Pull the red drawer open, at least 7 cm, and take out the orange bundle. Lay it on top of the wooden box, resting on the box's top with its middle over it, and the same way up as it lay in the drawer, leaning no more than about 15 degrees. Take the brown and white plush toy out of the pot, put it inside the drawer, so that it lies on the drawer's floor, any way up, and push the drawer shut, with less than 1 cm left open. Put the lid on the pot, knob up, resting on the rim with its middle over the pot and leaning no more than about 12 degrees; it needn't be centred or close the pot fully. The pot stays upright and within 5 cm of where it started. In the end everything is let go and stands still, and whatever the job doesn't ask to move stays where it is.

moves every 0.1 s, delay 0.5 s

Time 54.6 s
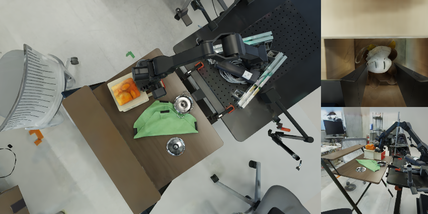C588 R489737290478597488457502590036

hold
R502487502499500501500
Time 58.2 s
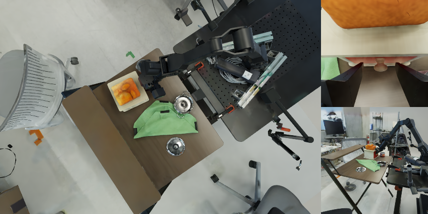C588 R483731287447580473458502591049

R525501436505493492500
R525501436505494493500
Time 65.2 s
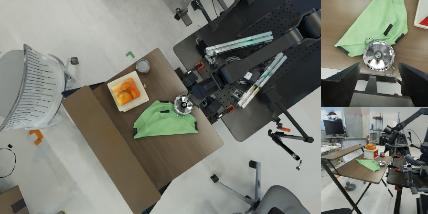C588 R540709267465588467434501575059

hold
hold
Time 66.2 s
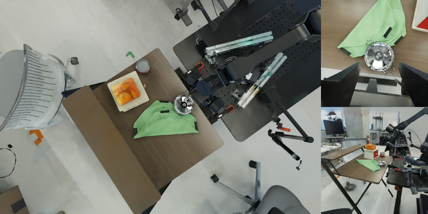C588 R540708268464587466434502575059

hold
hold
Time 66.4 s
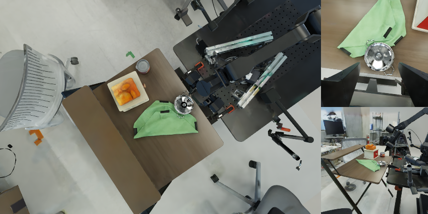C588 R540708268464587466434502575059

done
